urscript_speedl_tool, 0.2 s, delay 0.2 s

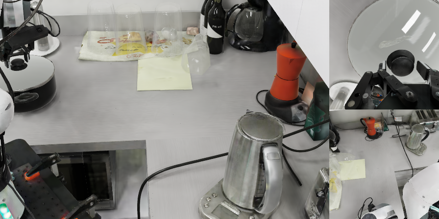R -515 766 1298, -12 99 12, -72 0 -70, 66. Camera 911, 0 60 80, 100 0 0

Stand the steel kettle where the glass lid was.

speedl(in_tool([0.097, -0.021, -0.107, 0.00, 0.19, -0.18]), a=5)
rq_move(64)
